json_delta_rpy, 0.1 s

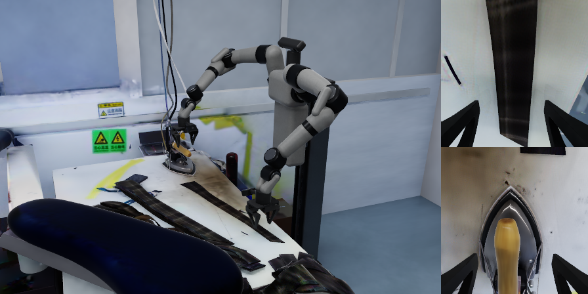R 417 -218 154, -3 4 -100, 99 17 -2, 71. L 301 395 36, 0 0 -100, -98 -21 0, 62. Camera 918 1636 837, -32 -88 -34, -94 34 0

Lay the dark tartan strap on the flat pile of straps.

{"right": {"position": {"x": -0.4, "y": 25.0, "z": -12.6}, "rotation": {"roll": 1.0, "pitch": 0.9, "yaw": 0.4}, "grip": 0.80}}
